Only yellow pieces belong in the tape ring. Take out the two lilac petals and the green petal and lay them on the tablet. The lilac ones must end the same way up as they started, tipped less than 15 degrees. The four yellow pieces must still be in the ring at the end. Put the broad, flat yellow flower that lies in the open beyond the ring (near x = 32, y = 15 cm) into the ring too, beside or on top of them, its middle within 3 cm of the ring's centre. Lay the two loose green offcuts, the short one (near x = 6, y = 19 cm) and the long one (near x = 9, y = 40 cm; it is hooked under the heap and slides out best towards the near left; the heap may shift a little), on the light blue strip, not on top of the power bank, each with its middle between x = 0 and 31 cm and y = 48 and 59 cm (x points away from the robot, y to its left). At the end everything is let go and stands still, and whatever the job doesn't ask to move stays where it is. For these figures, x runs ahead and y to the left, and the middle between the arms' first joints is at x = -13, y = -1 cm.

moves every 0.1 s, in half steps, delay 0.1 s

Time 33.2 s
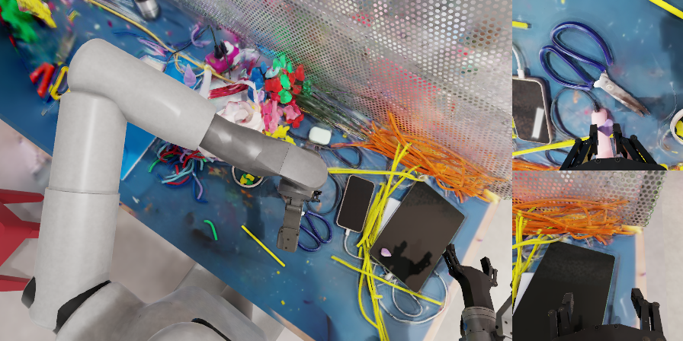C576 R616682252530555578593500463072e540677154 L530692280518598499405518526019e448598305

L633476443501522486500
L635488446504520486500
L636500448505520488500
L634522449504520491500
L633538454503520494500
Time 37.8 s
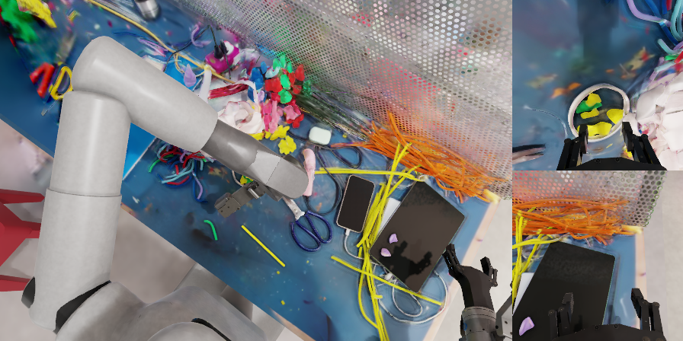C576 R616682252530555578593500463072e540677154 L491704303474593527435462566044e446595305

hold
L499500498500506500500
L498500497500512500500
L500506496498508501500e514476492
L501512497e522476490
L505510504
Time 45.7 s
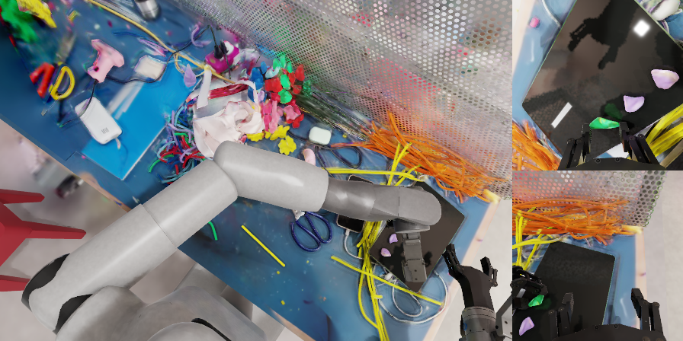C576 R616682252530555578593500463072e540677154 L592703269539592497408539493036e487627282

hold
Le501492502
Le501490502
Le501490502
L500502500500500500535
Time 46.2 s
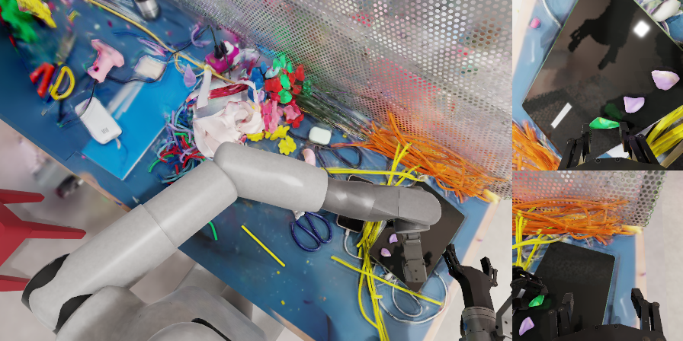C576 R616682252530555578593500463072e540677154 L592703268539592496408539492036e487628282

L500500500500500500535
L497500499499500503528
L491504500500500504511
L476480502498496504500
L461454504497492502500
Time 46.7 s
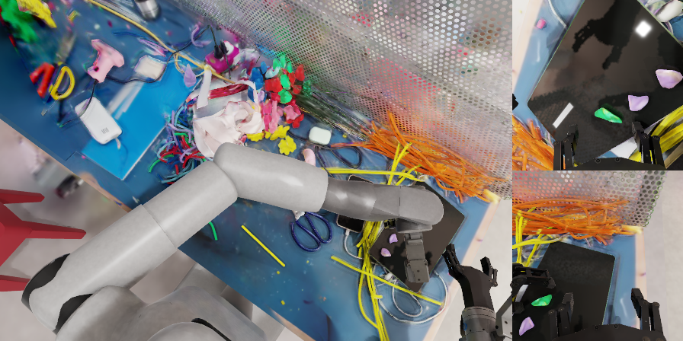C576 R616682252530555578593500463072e540677154 L590702268538592496408538491069e485628284

L443430516487468498500
L426426519477446497500
L413428522473436497500
L411432518470434496500
L399436525470436501500
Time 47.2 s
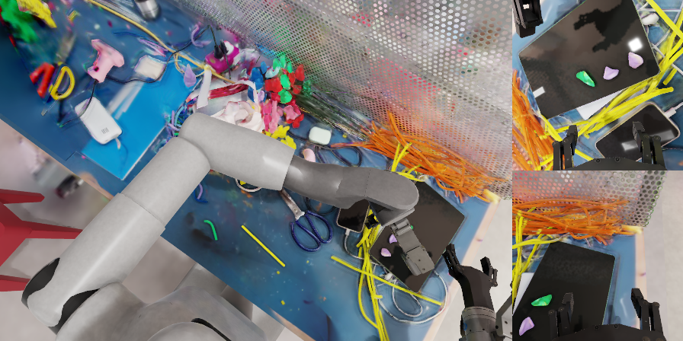C576 R616682252530555578593500463072e540677154 L571686272540592496423531444070e470625296

L385440533473438506500e408456552
L377450542482448513500e405362556
L355456564491452521500e398320547
L327466589493448529500e384310531
L308472607495442535500e374318514
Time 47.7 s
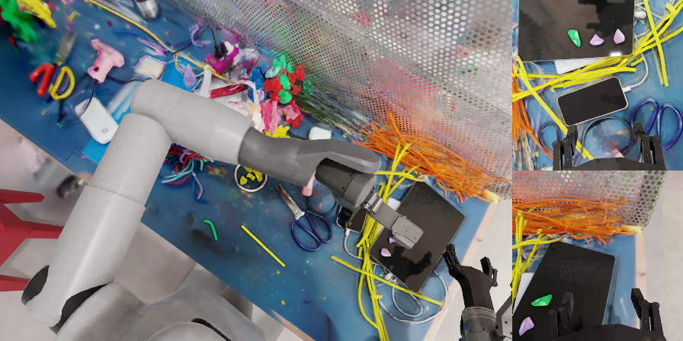C576 R616682252530555578593500463072e540677154 L548678276534594493445514418070e453613305

L318498633497442539500e391360502
L343524649500448537500e417408496
L415554647506468527500
L466576618503482521500
L481586617504484519500
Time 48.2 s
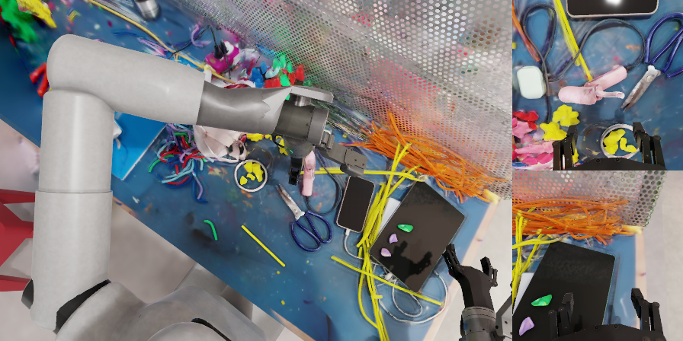C576 R616682252530555578593500463072e540677154 L520687307509600498473501404070e441595306

L483590611504484519500
L484584578502488512500e554520494
L486578545501494506500e536524495
L490544522
L495514507
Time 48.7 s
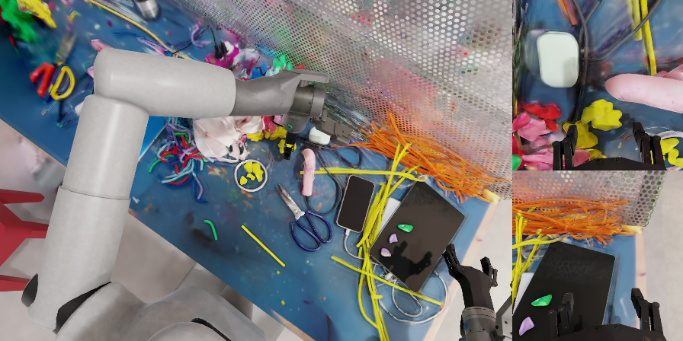C576 R616682252530555578593500463072e540677154 L516705322500600499481499402070e451599305

L504498502
L505496502
L505496502
L504496502
L502498503
L502498503
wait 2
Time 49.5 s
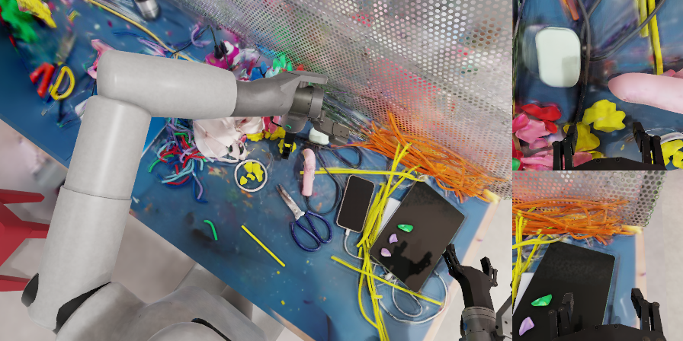C576 R616682252530555578593500463072e540677154 L516706323500600500481500402070e452601305

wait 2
L503512498
L506524499
L501530497
L498528497
L496520498
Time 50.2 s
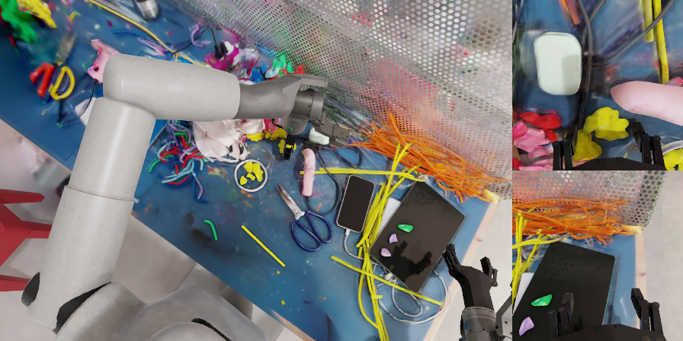C576 R616682252530555578593500463072e540677154 L517710323500600500481500402070e453602305

L498514497
L499508498
L499506498
L498506497
L498506497
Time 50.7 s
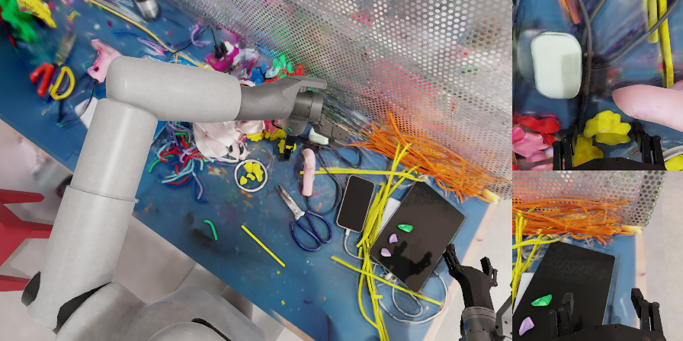C576 R616682252530555578593500463072e540677154 L517711323500600500481500402070e453603305

L498506497
L498506497
L498506497
L498506497
L495506496
L495506496
L495506496
L495506496
L495506496
L495506496
L495506496
L495506496
L495506496
L495506496
L495506496
L495506496
L495502496
L495498496
L493498488
L493500479
L492500474
L492502474
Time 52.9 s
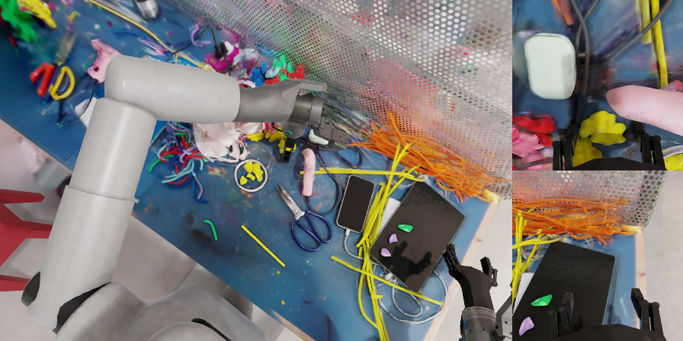C576 R616682252530555578593500463072e540677154 L517711321500600500481501402070e452603305

L493506483
L495508491e505492497
L494506494e507490496
L493506495
L494506494
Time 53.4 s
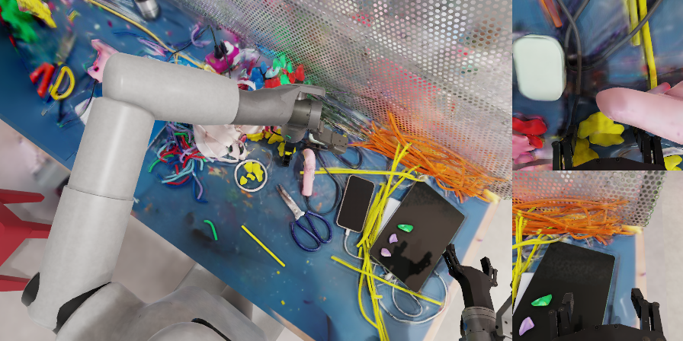C576 R616682252530555578593500463072e540677154 L517711319501600500481500402071e452602305

L494506494
L494506494
L494506494
L494506494
L494506494
L496504500
L499504507
L502504512
L504504516
L500504509
